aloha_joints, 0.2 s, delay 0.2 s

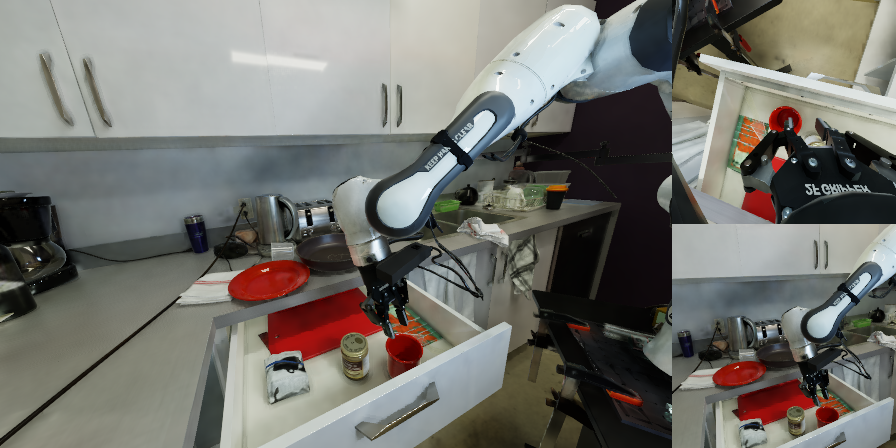R joints 18 31 1 -104 6 117 39, 526 208 -3, -33 1 -95, 37 92 -12, 45. Camera 417 613 351, 51 -82 -25, -86 -51 -7
[0.321, 0.533, 0.014, -1.818, 0.108, 2.045, 0.681, 0.50]

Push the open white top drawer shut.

[0.379, 0.482, 0.013, -1.908, 0.067, 2.154, 0.783, 0.51]
